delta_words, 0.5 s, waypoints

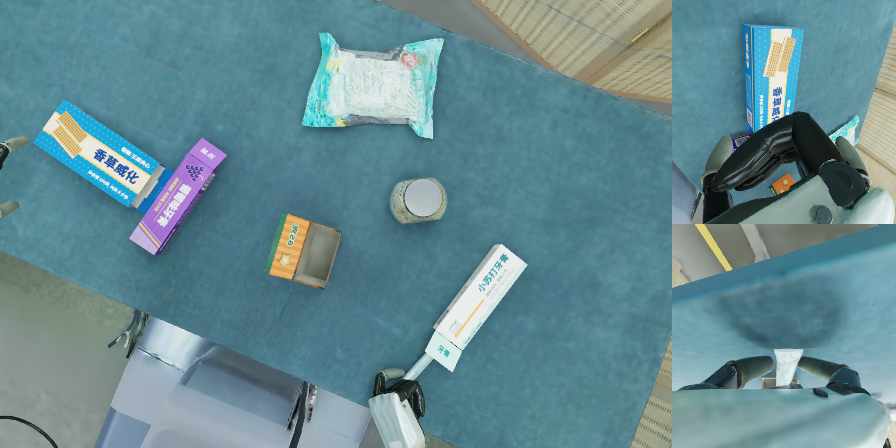R 128 1068 -219, 40 78 48, -77 1 64, 23, tips -3 100 107, -23 126 136, -25 77 86, -40 78 73, -56 70 69. L -483 886 123, 51 81 30, 40 -53 75, 102, tips 11 66 134, 25 156 140, 32 71 99, 44 75 81, 57 70 67. Camera 1086, 0 100 5, 100 0 0

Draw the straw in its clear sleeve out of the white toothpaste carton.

R left 48 up 2 near 62 tipnear 1 close 23t500500500
